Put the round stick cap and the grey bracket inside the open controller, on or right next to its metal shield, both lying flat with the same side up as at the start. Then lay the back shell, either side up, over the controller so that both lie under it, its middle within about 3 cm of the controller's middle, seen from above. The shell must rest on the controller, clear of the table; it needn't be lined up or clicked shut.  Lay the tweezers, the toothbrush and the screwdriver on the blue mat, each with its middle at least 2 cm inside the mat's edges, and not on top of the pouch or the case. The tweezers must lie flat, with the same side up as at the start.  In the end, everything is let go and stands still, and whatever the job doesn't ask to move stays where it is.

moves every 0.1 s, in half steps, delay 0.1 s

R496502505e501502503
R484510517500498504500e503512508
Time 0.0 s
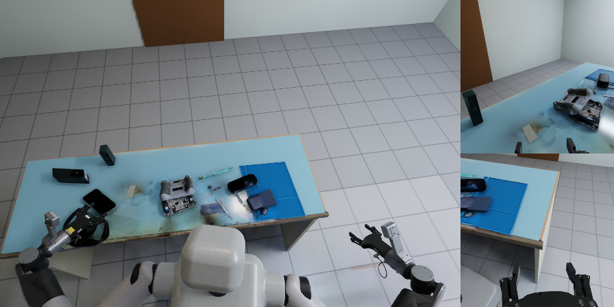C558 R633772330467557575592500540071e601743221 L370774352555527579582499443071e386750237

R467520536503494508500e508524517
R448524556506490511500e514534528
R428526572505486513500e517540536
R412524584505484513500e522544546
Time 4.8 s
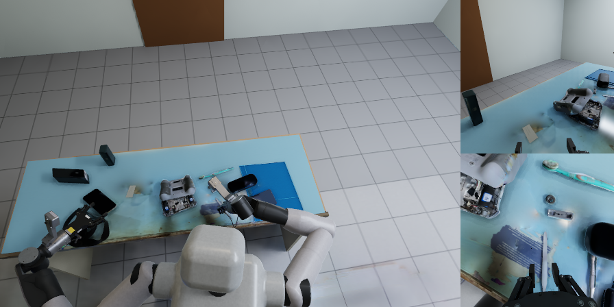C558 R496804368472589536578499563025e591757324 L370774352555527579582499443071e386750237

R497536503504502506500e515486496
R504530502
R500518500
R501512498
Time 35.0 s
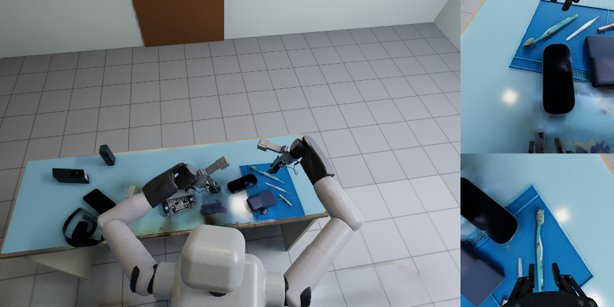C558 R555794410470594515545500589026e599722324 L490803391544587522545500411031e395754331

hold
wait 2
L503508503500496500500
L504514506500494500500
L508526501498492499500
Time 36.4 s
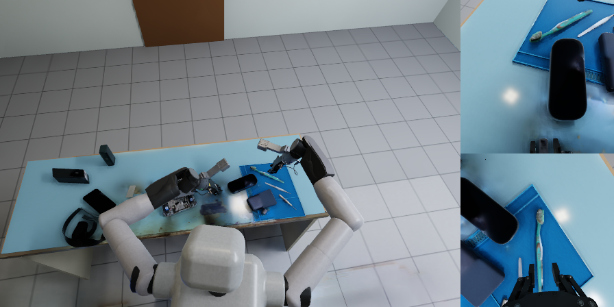C558 R555794410470594515545500589026e599722324 L492811393544586526552499415025e396753331

L497504501499500502479
L498502499500500500488
L499502497500500500488
L501502498500500500488
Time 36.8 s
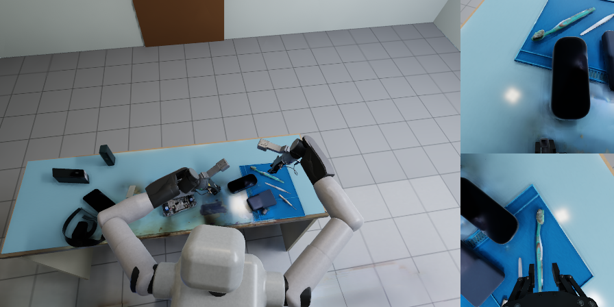C558 R555794410470594515545500589026e599722324 L491812393543586526552500415013e395751332

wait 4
L497484497
L495468496
L482436492500502500490
L470414489502504501490e467440490
L451398481504506500490e450422474
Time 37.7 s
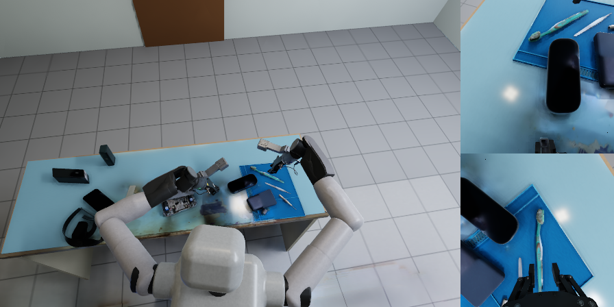C558 R555794410470594515545500589026e599722324 L489805390543587524551499414013e393748330

L436394473504508500490
L415414459504508500490
L402434454504508500490
L395480446502508501490
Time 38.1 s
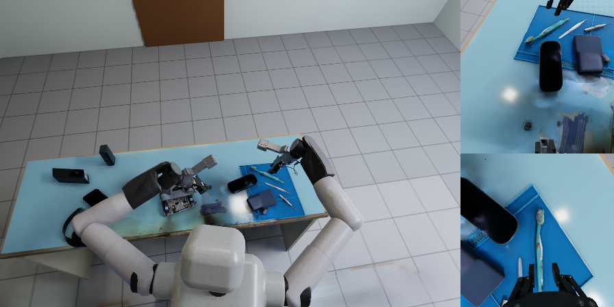C558 R555794410470594515545500589026e599722324 L476788382545587522545499411013e382736320

L393514446502508501490
L404556446499506502490
L417576454500504500490
L440582457
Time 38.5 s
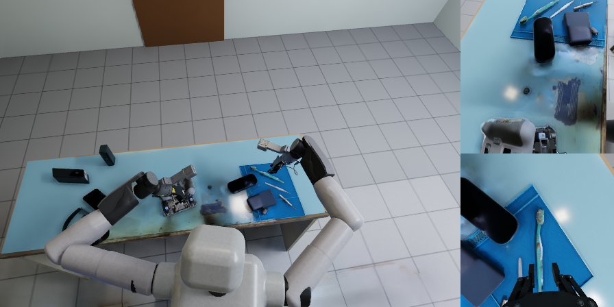C558 R555794410470594515545500589026e599722324 L457792373546586522539502408013e371731300

L454576465495502502490
L476554479
L488538486
L495522496
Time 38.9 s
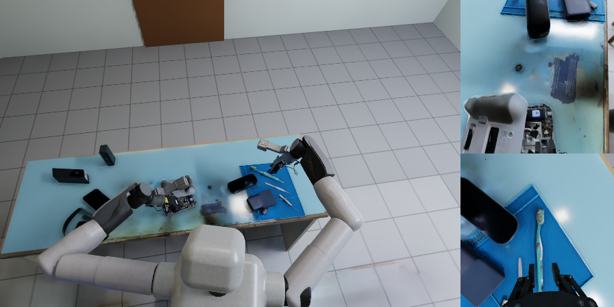C558 R555794410470594515545500589026e599722324 L449804368546587520537501407013e369730292

L495516496
L496506498500500500514
L499502497498500499509
L499500497498500499507
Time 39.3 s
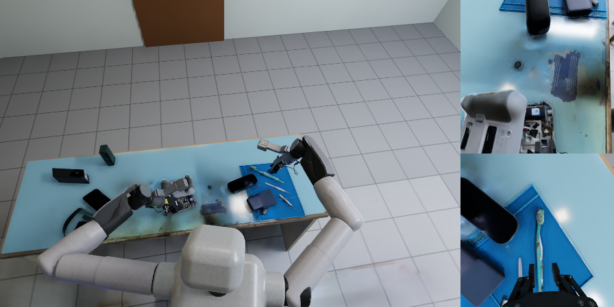C558 R555794410470594515545500589026e599722324 L449806368546587519538501407017e369730292

hold
hold
hold
L507484499
L519468497
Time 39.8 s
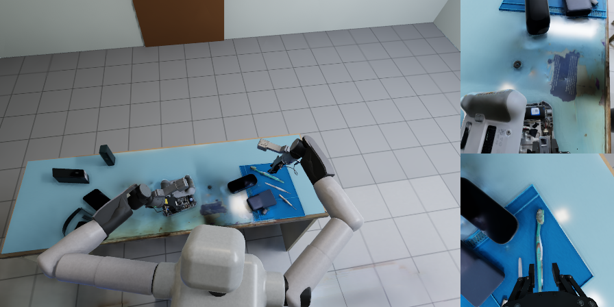C558 R555794410470594515545500589026e599722324 L449805367546587519538500407021e370730293

L549460497498514510505
L573462496497526518505
L595466508499538523509
L596474519498542525506
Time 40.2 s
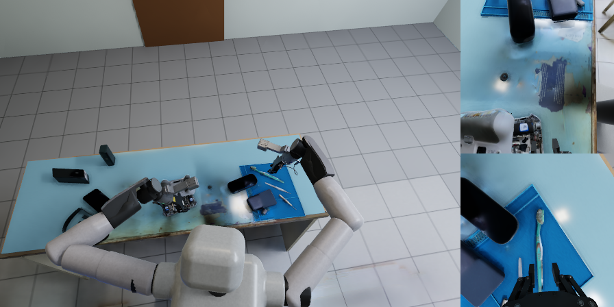C558 R555794410470594515545500589026e599722324 L458800366539591510527499404026e374731305

L592482539499542528509
L580490556500542530506
L560502573504542532500
L546510587506542531500
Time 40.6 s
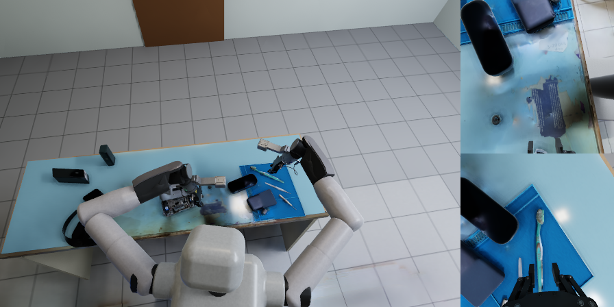C558 R555794410470594515545500589026e599722324 L475799373521598498497499400035e391728332

L526518587505536528500
L517520583507530525500e601452549
L508518569506518516500e574460530
L502510555506512511500
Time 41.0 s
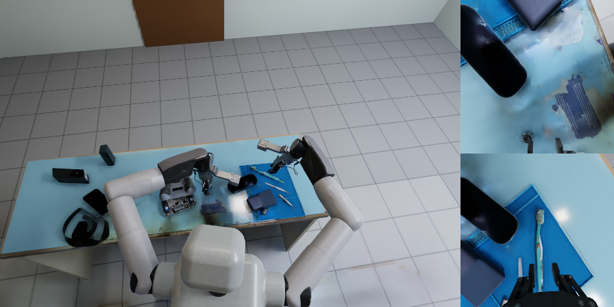C558 R555794410470594515545500589026e599722324 L481803388504600498473499404035e411719345

L499504532504504506500
L502498512
L498496504
L498496504
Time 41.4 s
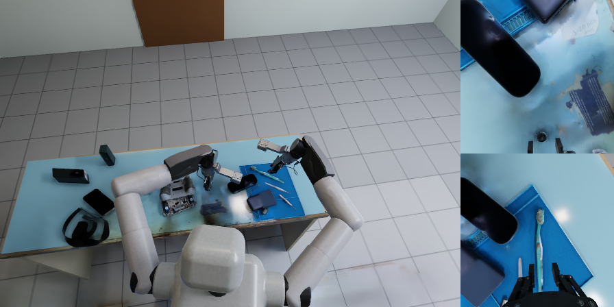C558 R555794410470594515545500589026e599722324 L481805393500600499470500405035e416717347

L498496504
L498496504
L498496504
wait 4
L494514504
L488530508
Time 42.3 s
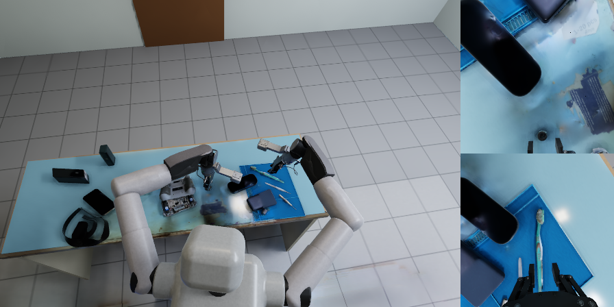C558 R555794410470594515545500589026e599722324 L481804394500600500470500405035e416717347

L490540504
L493546497e509504504
L498532495e512494503
L494516498
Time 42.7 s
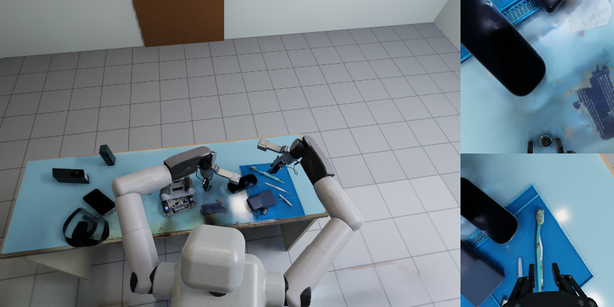C558 R555794410470594515545500589026e599722324 L479811395500600500470500405035e417719348

L501504503500500500491
L503508499500500500491
L502508496500500500468
L500506496498500499473e504492500
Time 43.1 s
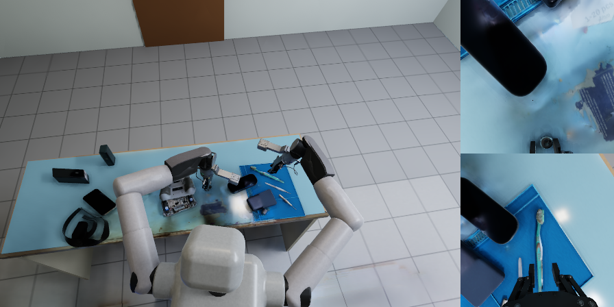C558 R555794410470594515545500589026e599722324 L479812395500600501470501405023e418718348

L500506496498500499483e504492500
L499506497499500502483
L500506496499500502483
L500506496
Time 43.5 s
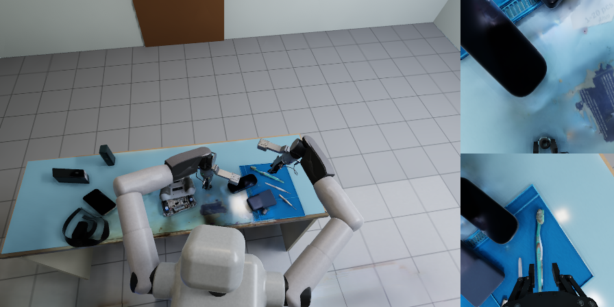C558 R555794410470594515545500589026e599722324 L479812395500600501470501405018e418717348

L500506496
L500506496
L498506495
L498506495
L500506496
L500506496
L498506495
L499492493
L498478490
L493460475498508499490
L489450460501514498490
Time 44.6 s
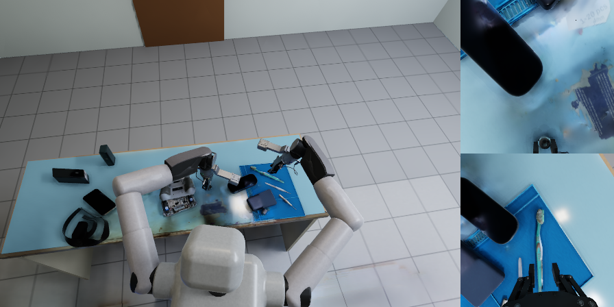C558 R555794410470594515545500589026e599722324 L479809393499600500469500405018e417715347

L479450441501526498490
L474452428500536500490e456442461
L460460426500542500490e452442455
L449466431502546501490
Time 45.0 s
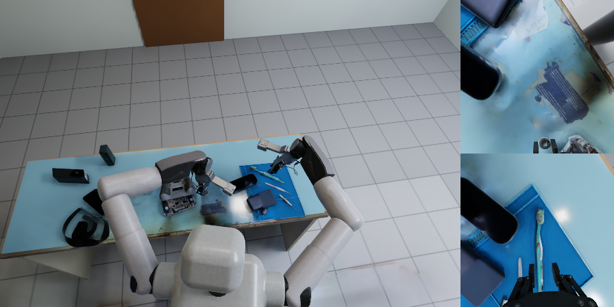C558 R555794410470594515545500589026e599722324 L474800381500600500449500414018e408707341

L434482441502544501490
L428492445500544500490
L417502460497544501490
L411510473498544499490e437510443
